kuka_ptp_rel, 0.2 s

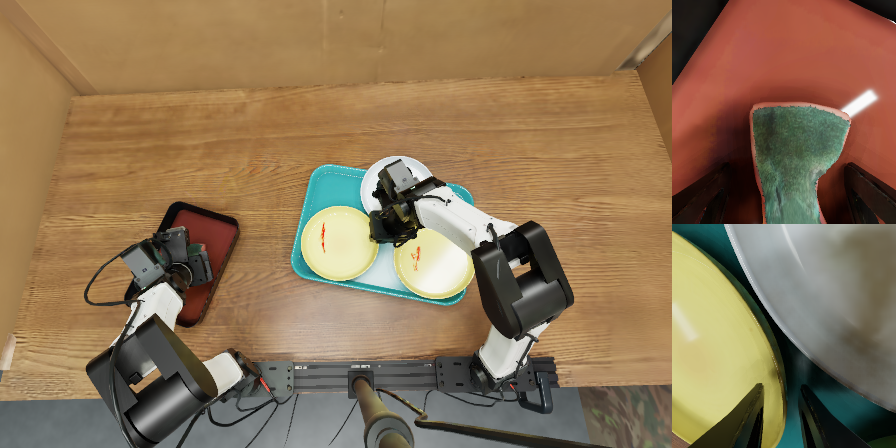R joints 25 110 68 -41 -21 21, 303 -43 26, -4 37 -93, 10 -92 -37, 19. L joints 37 84 28 -6 11 23, 258 398 20, 50 12 -86, 18 -98 -2, 68. Camera 35 26 891, 33 3 -94, -2 -100 -4

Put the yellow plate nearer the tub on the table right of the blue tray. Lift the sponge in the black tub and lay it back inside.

R: PTP_REL {A1 -0.17, A2 0.00, A3 -0.09, A4 0.00, A5 -0.20, A6 -0.21}
R: GRIP(11.0)
L: PTP_REL {A1 -0.09, A2 0.00, A3 0.13, A4 -0.15, A5 -0.14, A6 -0.23}
L: GRIP(59.9)
